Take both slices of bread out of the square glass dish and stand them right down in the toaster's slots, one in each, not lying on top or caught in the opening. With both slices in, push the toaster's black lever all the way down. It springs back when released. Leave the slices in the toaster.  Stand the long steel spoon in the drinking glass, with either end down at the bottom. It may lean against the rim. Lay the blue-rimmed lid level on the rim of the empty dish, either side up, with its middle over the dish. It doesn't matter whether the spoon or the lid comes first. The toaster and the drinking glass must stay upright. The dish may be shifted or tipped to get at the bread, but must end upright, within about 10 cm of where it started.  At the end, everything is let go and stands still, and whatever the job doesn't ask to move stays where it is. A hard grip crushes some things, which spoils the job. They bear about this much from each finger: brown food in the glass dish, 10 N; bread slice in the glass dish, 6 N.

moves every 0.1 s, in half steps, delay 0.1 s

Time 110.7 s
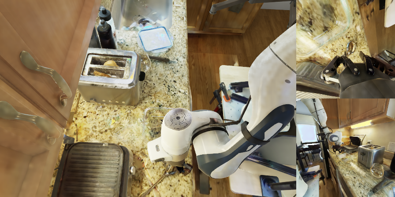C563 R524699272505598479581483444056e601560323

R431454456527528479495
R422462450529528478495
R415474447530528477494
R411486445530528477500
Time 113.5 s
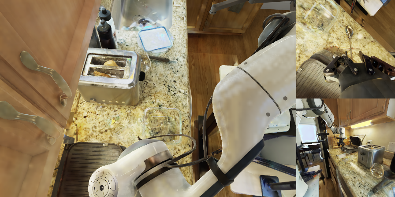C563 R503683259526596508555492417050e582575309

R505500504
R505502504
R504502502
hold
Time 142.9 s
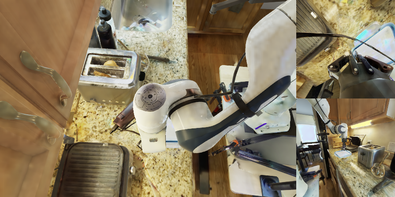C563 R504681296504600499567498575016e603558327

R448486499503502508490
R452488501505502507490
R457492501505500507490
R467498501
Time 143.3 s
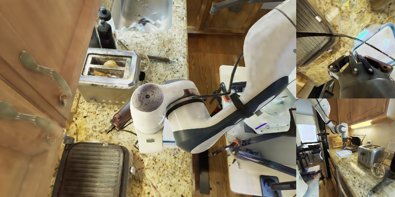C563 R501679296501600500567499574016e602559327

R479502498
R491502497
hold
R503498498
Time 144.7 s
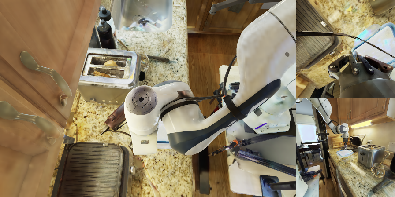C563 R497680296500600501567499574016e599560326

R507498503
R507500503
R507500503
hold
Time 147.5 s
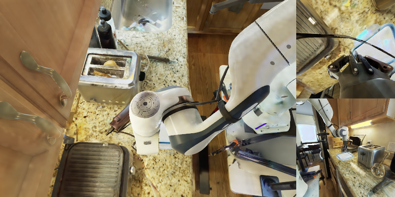C563 R499690298500600501567499574016e596562326

R492496498
R497496499
hold
R504498502
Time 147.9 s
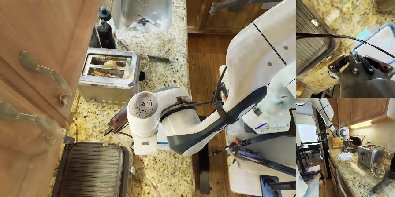C563 R497690297499600501567500574016e595562326

R506498501
R506498501
R504498502
hold
R503498501500502500514
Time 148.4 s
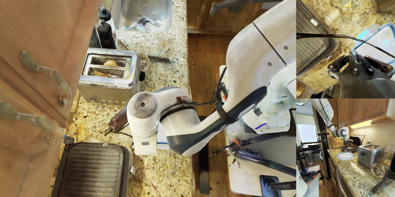C563 R498690297500600501567499574016e595562326

R502498499500502500514
R502498499500502500514
R502498499500500500509
hold
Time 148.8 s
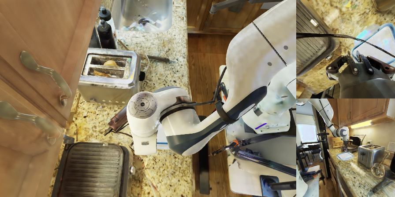C563 R498690297500600501568499574030e595562326

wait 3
R502474499
R502448499
R502420499
R502400499
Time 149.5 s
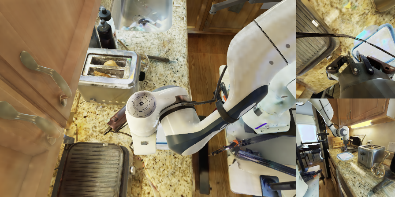C563 R497686297501600501568499573031e597561326

R504380499
R506368498
R506358498
R505354497
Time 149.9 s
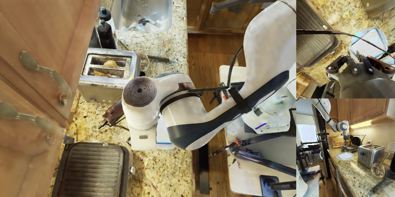C563 R497668298501600502568498573031e604558328

R505396497
R504442495
R503484493
R503506493
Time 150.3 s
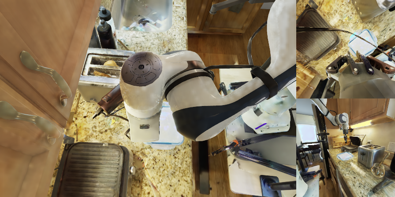C563 R498653298500600502568499573031e609556329

R503510493
R502510492
R501508494
R499506496
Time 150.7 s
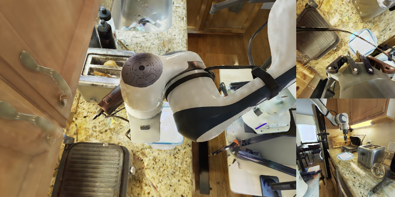C563 R498654297500600502568499574031e609556329

R497504499
hold
hold
R498498497
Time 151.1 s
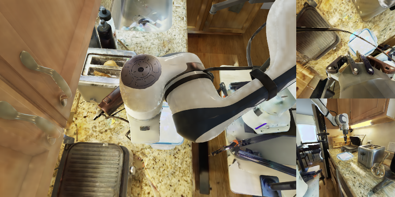C563 R498655298501600502568498573031e609556329

R499498496
hold
hold
hold
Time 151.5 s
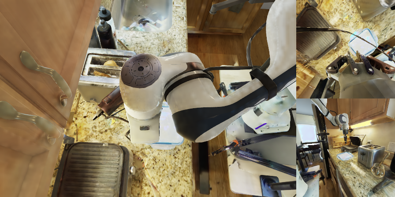C563 R498655297500600501568499574031e609556329

hold
hold
hold
hold
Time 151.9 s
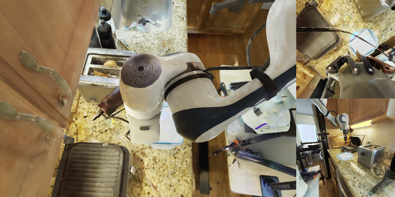C563 R498655297500600501568499574031e609556329

hold
hold
hold
hold
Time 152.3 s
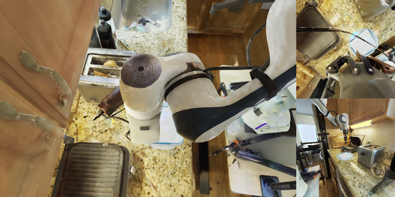C563 R498655297500600501568499574031e609556329

hold
hold
hold
hold
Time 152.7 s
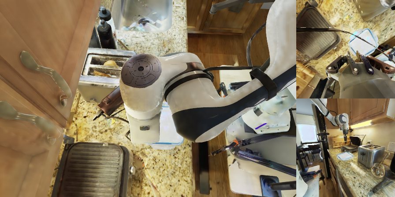C563 R498655297500600501568499574031e609556329

done
